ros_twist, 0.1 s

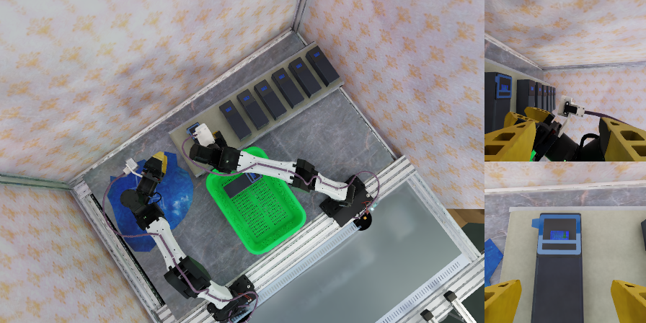R 518 -22 131, 64 -7 -77, -14 -99 -2, 73. L 551 131 247, 42 -91 -5, -5 -8 100, 52. Camera 241 35 1424, 10 -9 -99, -66 -75 0

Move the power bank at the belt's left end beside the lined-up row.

right_twist: {linear: {x: 0.004, y: 0.022, z: -0.015}, angular: {x: 0.00, y: 0.00, z: 0.00}}
right_gripper: {position: 0.073}
left_twist: {linear: {x: 0.006, y: 0.005, z: -0.002}, angular: {x: -0.08, y: 0.01, z: -0.01}}
left_gripper: {position: 0.052}
